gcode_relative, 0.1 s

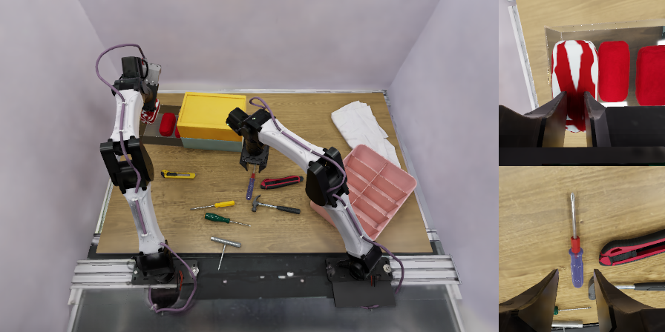R 340 19 73, 18 -5 -98, -19 -98 1, 39. L 563 401 144, 62 7 -78, -14 -97 -19, 16. Camera -165 43 961, 50 -1 -87, -1 -100 0

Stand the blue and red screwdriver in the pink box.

T1 G91 G1 X0.0 Y0.0 Z0.0 A0.0 B0.0 C0.0 S38.3
T2 G91 G1 X-0.6 Y0.0 Z-1.1 A0.0 B0.0 C0.0 S0.0
